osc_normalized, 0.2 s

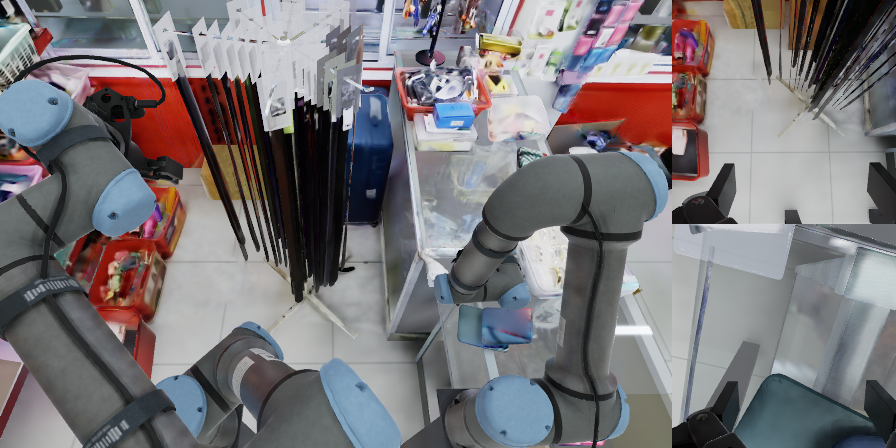R 382 -413 37, -7 -2 -100, 26 -97 0, 83. L 371 365 614, 45 -2 -89, 0 -100 2, 87. Camera -134 36 1196, 57 -2 -82, -1 -100 2

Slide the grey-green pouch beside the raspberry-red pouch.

[-0.010, -0.005, -0.096, 0.000, 0.000, 0.000, -0.91, 0.000, 0.000, 0.000, 0.000, 0.000, 0.000, -0.99]
